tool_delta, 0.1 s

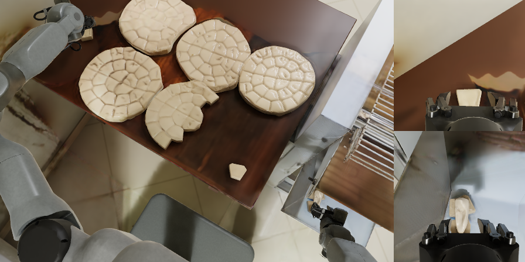R 485 1470 170, 15 87 47, 95 -1 -30, 50. L -414 1142 762, -18 83 53, 94 -1 34, 71. Camera 1217, 0 95 31, 100 0 0

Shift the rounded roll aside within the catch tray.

R501497526501500500499 L500500500500500500501
